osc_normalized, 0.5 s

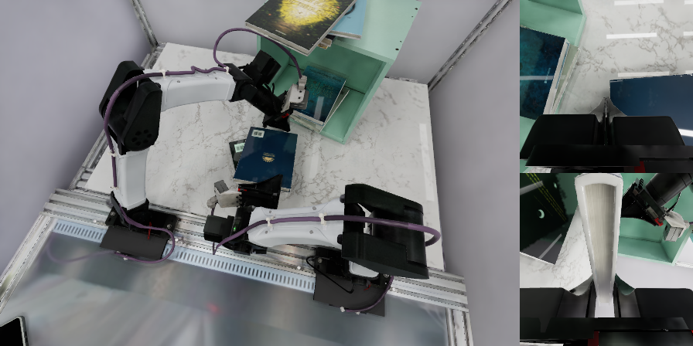R 161 -59 132, 96 1 -27, 27 0 96, 19. L 352 -64 104, -1 -79 -61, -100 2 -1, 0. Camera -93 -68 717, 41 9 -91, 21 -98 0

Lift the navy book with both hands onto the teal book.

[0.001, 0.003, 0.001, 0.000, 0.000, 0.000, 1.00, 0.062, 0.121, 0.138, -0.020, 0.008, 0.158, 1.00]
